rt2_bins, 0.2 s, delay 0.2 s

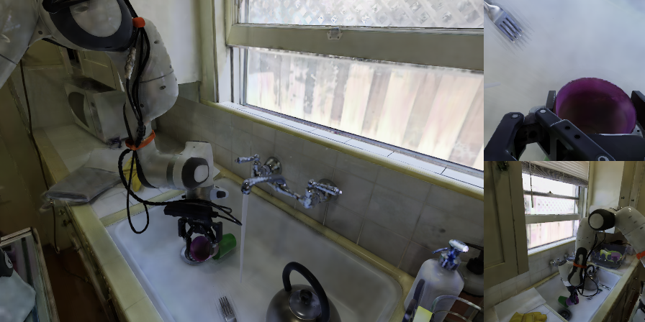R 446 -11 -80, -21 -25 -94, -51 85 -11, 78. Camera 163 -532 547, 58 67 -47, 76 -65 1

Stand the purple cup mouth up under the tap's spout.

0 129 118 130 114 140 151 148
